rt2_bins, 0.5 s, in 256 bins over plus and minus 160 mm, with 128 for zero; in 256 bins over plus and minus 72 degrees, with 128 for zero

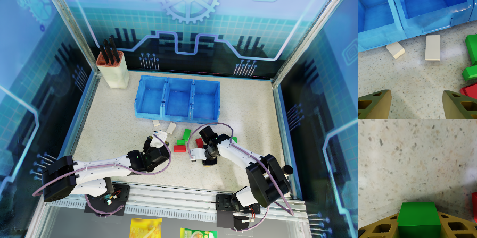R 194 -148 19, -3 16 -99, 99 15 -1, 31. L 238 87 116, 81 -8 -58, -21 -96 -17, 47. Camera -84 -30 980, 46 3 -89, 9 -100 1

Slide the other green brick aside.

0 128 128 128 128 128 128 114 128 128 128 128 128 128 128
